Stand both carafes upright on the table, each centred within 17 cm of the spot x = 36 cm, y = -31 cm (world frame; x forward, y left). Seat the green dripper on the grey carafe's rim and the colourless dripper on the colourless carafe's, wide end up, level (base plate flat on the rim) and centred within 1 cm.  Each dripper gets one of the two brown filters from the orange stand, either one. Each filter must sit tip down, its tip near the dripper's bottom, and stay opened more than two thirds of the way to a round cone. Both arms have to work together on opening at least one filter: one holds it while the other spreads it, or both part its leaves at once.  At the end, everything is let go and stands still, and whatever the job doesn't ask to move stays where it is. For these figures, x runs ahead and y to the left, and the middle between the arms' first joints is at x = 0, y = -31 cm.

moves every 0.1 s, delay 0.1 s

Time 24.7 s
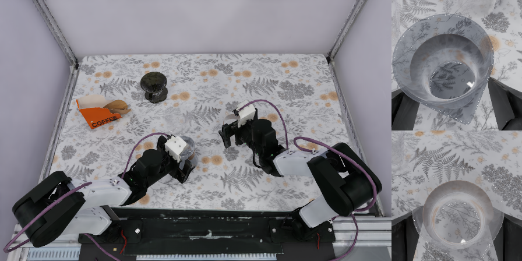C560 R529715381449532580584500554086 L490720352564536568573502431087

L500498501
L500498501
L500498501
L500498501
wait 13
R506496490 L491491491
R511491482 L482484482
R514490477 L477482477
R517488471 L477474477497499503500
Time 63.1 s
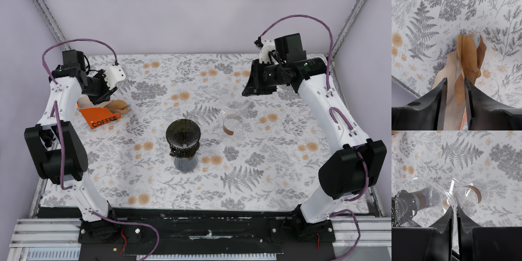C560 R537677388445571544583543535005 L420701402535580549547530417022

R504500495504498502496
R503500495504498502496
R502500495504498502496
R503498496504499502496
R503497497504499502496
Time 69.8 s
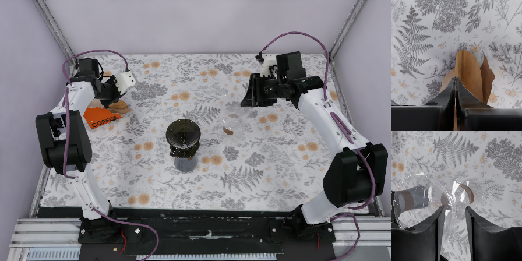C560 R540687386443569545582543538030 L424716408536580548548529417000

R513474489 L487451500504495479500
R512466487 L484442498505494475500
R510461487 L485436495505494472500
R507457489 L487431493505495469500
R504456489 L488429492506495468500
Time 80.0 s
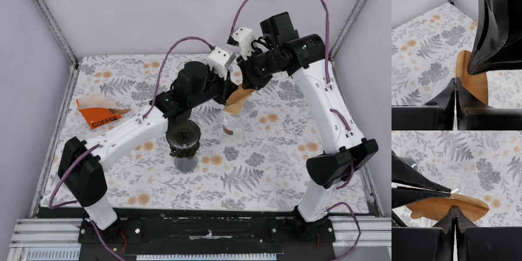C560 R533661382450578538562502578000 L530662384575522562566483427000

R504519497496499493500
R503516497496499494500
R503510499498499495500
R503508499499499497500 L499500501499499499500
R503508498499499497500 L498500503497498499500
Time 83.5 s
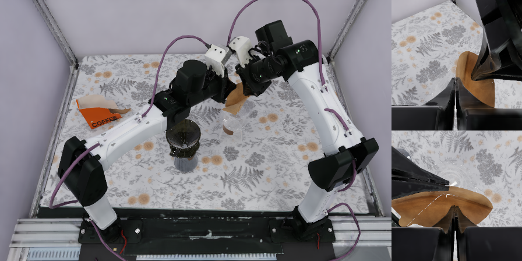C560 R535667381454581536562500578000 L528663385573524564568477431000

R497498498505498506500
R495498500506499507500 L498502501498499499500
R493499501506499507500 L496505502496498498500
R493500503505500506500 L494508504494496497500
R494501510506503505500 L494510502493496497500
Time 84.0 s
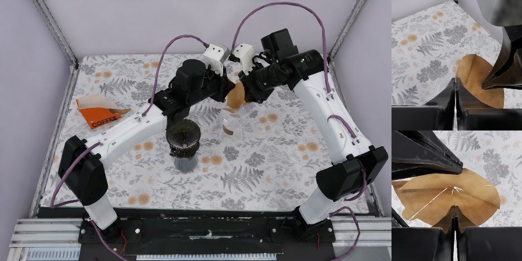C560 R535669376448578534557502582000 L527664387571525566570474434000

R496507513504505503500 L495510499492496497500
R497512513503506502500 L495512498492497497500
R498512513503506502500 L495516498492497497500
R500511512503507502500 L496518498492497498500
R501509512503507501500 L496521498492497498500
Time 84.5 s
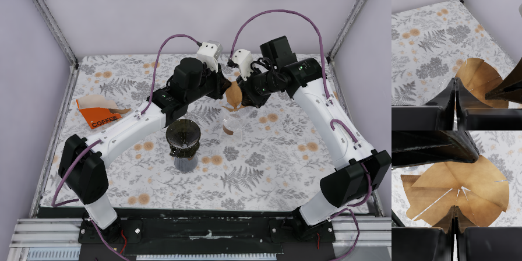C560 R534673375446577534556503583000 L524666389568527568573465441000

R502508512503507501500 L498519497492497499500
R502506513502507501500 L498516496494498499500
R502507513502507500500 L499515496495498499500
R503507512501507500500 L498514496496498499500
R503508511501507499500 L498514496496499500500
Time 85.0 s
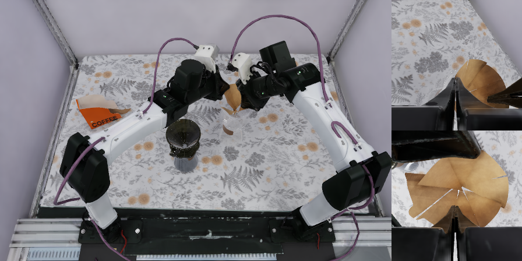C560 R533675375445576534555502583000 L524670390565530569575460447000

R503509511501507499500 L499514496497499500500
R504509511501507499500 L498513497497499500500
R504508511501508499500 L498511496
R504506511501508499500 L499508496
R504504511501508499500 L499506496
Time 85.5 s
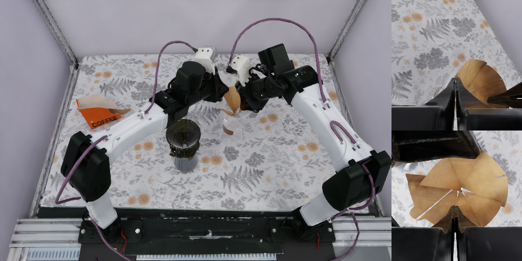C560 R533677375445577534555502583000 L523673390564533569576457451000

R505503510501508499500 L499505496
R505503510501508499500 L499505496
R505503509500507499500 L499505495
R504502508500506499500 L500503495
R502500506500505500500 L501498496
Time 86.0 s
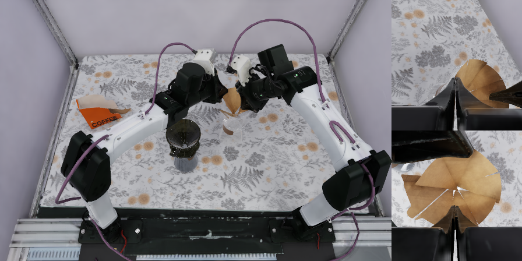C560 R534678376447577536558501582000 L523676390563535569576457452000

R501500505500503500500 L502493497
R500500503 L502493497
R500501502 L501493497
L501493497
L501494497
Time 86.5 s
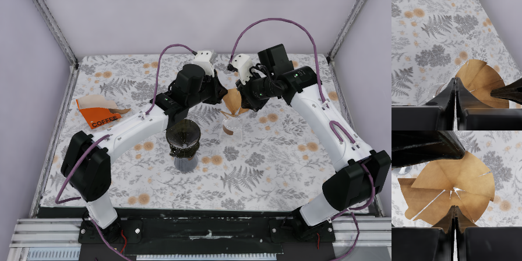C560 R534678377449577538561501579000 L523676390563534569576457452000

L501494497
L500494498
L500496499
hold
hold
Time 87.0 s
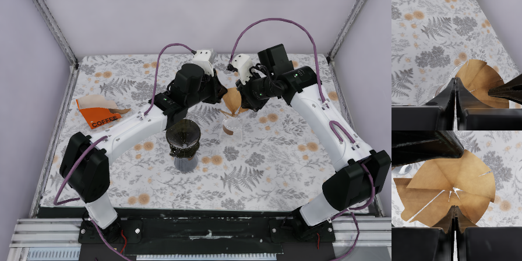C560 R534678377449577538561501579000 L522675390563533570576457451000

hold
hold
hold
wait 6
L500501500500499500520
L500501500499499500520
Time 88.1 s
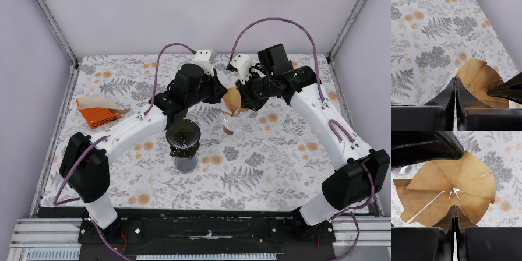C560 R534678377449577538560501580000 L522675390563533570576457451001

L500501500500500500518
hold
hold
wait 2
R500486500 L496487504
R500473500 L492473509
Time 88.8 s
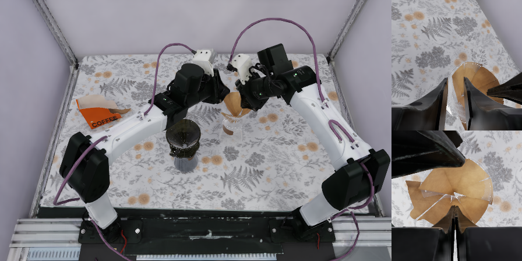C560 R534678378448577538560501580000 L522675390563533570576457451020

R500458499 L490451510
R502455495 L490432510
R504465491496500498500 L476452507501505506500
R505476489493500497500 L464487502499510513500
R506491487492500497500 L462521500496511518500
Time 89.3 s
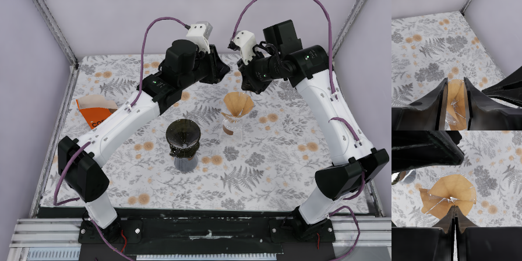C560 R533659381446572543560497580000 L519652393565526572574458448020

R505498489492500497500 L459531497497513519500
R505502489493500497500 L461526492500515517500
R503501491494500498500 L462523490502516516500
R502502493496500498500 L458523491503516516500
R502504494496501498500 L458522491503517516500
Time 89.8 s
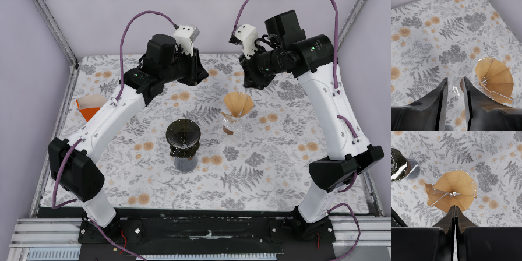C560 R533655379447575540560499580000 L504661395565540564575471441020

R502505495496501498500 L460523491503517515500
R502505497497501499500 L459524491503518515500
R502505498 L459525490502518515500
R502505498 L461523490502518515500
R502505497 L460523489502518515505
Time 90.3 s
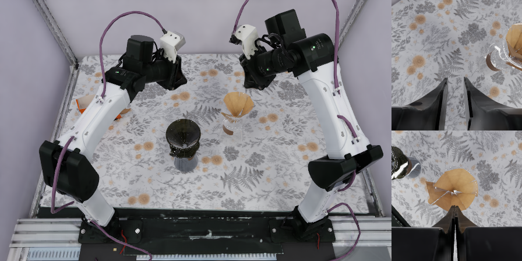C560 R534654378447575540560500580000 L488669395566549556570487429020

R502505498 L460525488502519515505
R501505498 L461525488502518514500
R501504499 L460527489501518514500
R501502499 L460529488500519514500
L463529488499518514500
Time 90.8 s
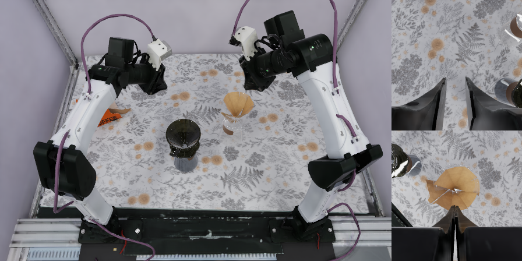C560 R534656378448577538560501580000 L472676395564558550559504419024

L462531489499518514500
L462532491498519514500
L463531492498518513500
L462530492498518513500
L462526492500518512500
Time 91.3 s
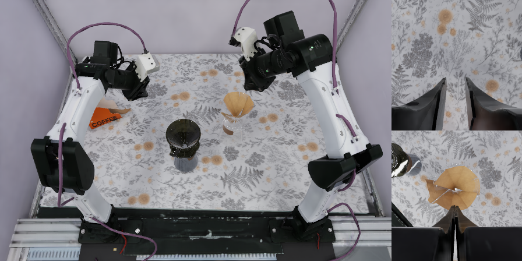C560 R534656378448577538560501580000 L456685394559569541544516411024

R500498500 L465522493500518511500
R500498500 L463522494500518511500
R500498500 L462523494500518512500
L463523493500517512500
L461524493500516513505
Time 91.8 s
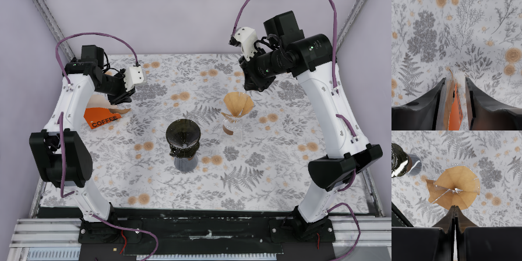C560 R534656378448577538560501580000 L440694394553577534522526406024

L463523493499515512505
L466523492498513511500
L473520491496511508500
L478517491496509507500
L482516490495508505500
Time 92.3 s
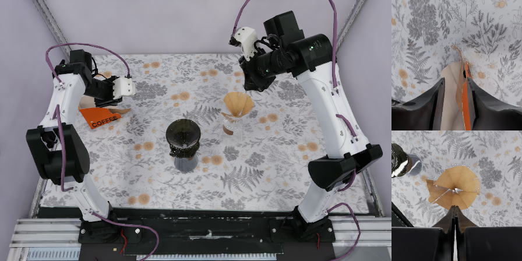C560 R534656378448577538560501580000 L429699394546583532506533406028

L484516490495507504500
L485515490494506503500
L487515489494505503500
L490515489493504502500
L491514488493503501500
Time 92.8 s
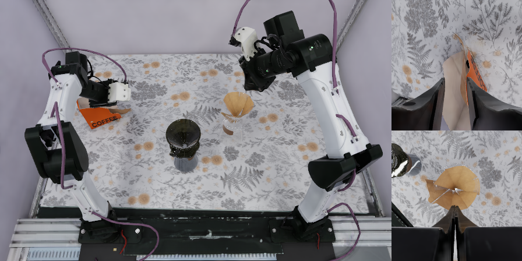C560 R534656378448577538560501580000 L424701395542585531497535407028

L491515488493503501500
L490516488492502500500
L493515488492502500500
L496515487491501499500
L498513487491501498500
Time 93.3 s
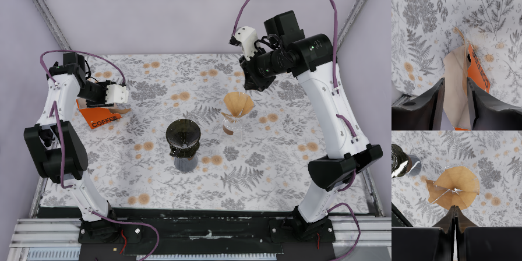C560 R534656378448577538560501580000 L421702395540586531494536407028

L499512487491500498500
L499512487491500497500
L499512487491500497500
L499510488492500497500
L500505491495500498500
